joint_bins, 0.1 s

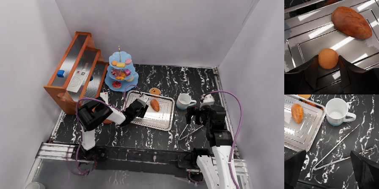R joints 3 33 41 -41 -9 -5, 215 -271 207, 83 18 -53, 22 -98 0, 91. L joints -46 107 38 37 -15 -9, 320 20 21, 75 -42 -51, -49 -87 0, 42. Camera -198 8 973, 56 2 -83, 7 -100 2

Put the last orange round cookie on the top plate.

128 128 128 128 128 128 255 128 120 130 113 127 127 105
